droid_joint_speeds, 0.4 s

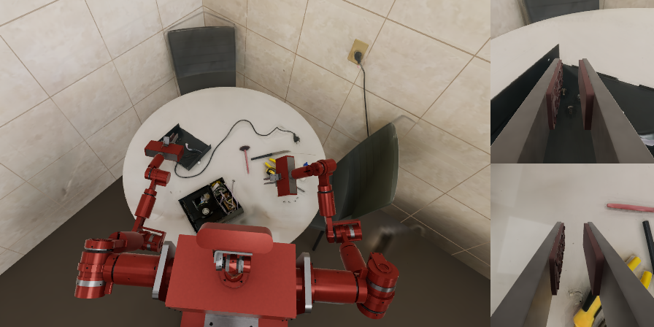R joints 143 -89 -103 -73 42 101 -76, 470 -102 89, 20 54 -82, 94 13 32, 14. L joints -107 -92 98 -83 3 31 -4, 698 373 68, 93 -11 -36, -12 -99 0, 12. Camera -119 -17 1225, 51 2 -86, 7 -100 3

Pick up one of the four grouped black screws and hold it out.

[0.02, 0.00, -0.02, 0.01, -0.06, 0.07, 0.05, 0.85, 0.00, 0.00, 0.00, 0.01, 0.00, -0.01, 0.00, 0.88]
